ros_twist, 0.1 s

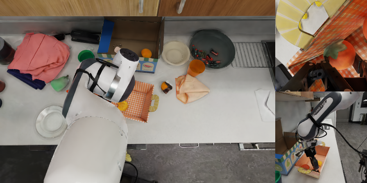R 538 199 39, -39 29 -88, 64 -60 -48, 44. Camera 416 -4 795, 29 9 -95, 30 -96 1

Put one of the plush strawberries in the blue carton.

twist: {linear: {x: 0.003, y: 0.002, z: 0.001}, angular: {x: 0.00, y: 0.00, z: 0.00}}
gripper: {position: 0.004}
